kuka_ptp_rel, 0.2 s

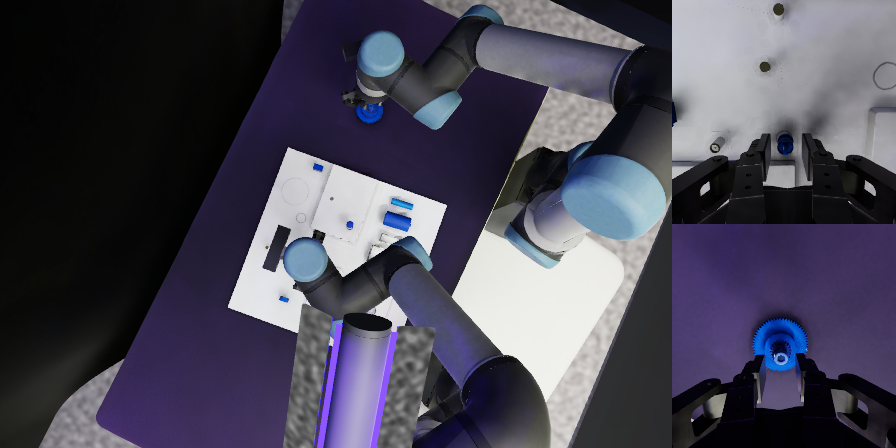R joints -194 -83 126 -134 -91 36, 456 -234 82, 0 -1 -100, -77 -64 1, 25. L joints -212 -78 131 -143 -90 -37, 433 135 35, 1 0 -100, 7 -100 0, 26. Camera 373 134 1343, 3 -7 -100, -91 -42 0

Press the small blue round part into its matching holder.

R: GRIP(25.2)
L: PTP_REL {A1 0.00, A2 0.08, A3 0.04, A4 -0.12, A5 0.00, A6 0.00}
L: GRIP(26.4)
